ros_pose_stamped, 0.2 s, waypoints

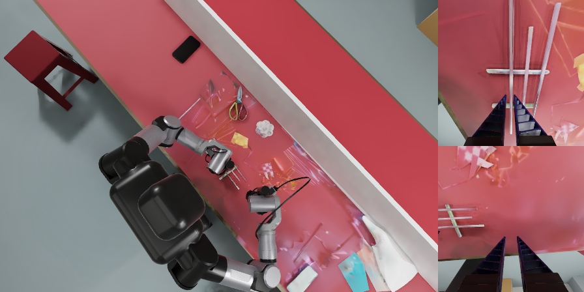R 296 -231 102, 0 0 -100, 0 -100 0, 26. L 281 18 31, -1 0 -100, 100 2 -1, 17. Camera 211 -63 1498, 9 12 -99, 80 -60 0
right_pose: {position: {x: 0.2961, y: -0.2305, z: 0.1017}, orientation: {x: 1.000, y: -0.002, z: 0.001, w: 0.001}}
right_gripper: {position: 0.0262}
left_pose: {position: {x: 0.2810, y: 0.0180, z: 0.0306}, orientation: {x: -0.701, y: -0.714, z: 0.002, w: 0.004}}
left_gripper: {position: 0.0174}

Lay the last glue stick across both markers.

right_pose: {position: {x: 0.2962, y: -0.2304, z: 0.1016}, orientation: {x: 1.000, y: -0.001, z: 0.001, w: 0.000}}
right_gripper: {position: 0.0260}
left_pose: {position: {x: 0.2848, y: 0.0388, z: 0.0573}, orientation: {x: -0.662, y: -0.750, z: -0.002, w: 0.000}}
left_gripper: {position: 0.0181}
